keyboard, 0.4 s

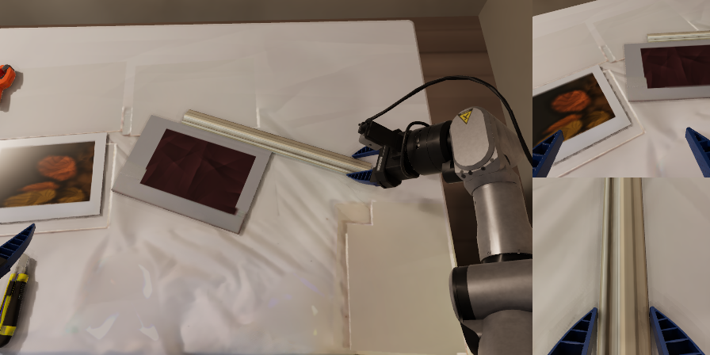R 169 829 386, -61 76 21, 32 0 95, 44. L -432 609 198, 32 57 76, 93 -1 -37, 102. Camera 841, -3 92 40, 100 3 0

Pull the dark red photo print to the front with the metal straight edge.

R> d2 r1 s23 q6 x44
